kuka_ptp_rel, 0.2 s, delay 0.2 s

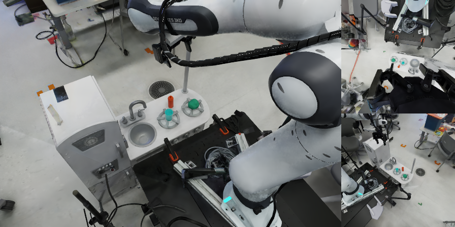R joints -1 -11 13 -121 -11 99 3, 446 40 644, -15 -24 -96, -20 96 -21, 88. Camera -112 362 1240, 51 -26 -82, -45 -89 0

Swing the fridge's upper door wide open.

PTP_REL {A1 -2.41, A2 6.02, A3 7.03, A4 2.13, A5 -2.97, A6 2.46, A7 5.76}
